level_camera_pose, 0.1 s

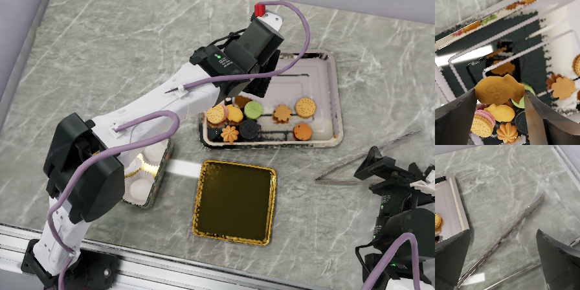R 358 650 126, 37 18 91, 92 9 -39, 83. L 64 676 325, 26 79 55, 91 -2 -41, 58. Camera 767, -1 97 24, 100 1 0
R590662281537518591592509461083 L516669331526579555591498459058

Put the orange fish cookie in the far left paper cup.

L506663330520578559596497472044
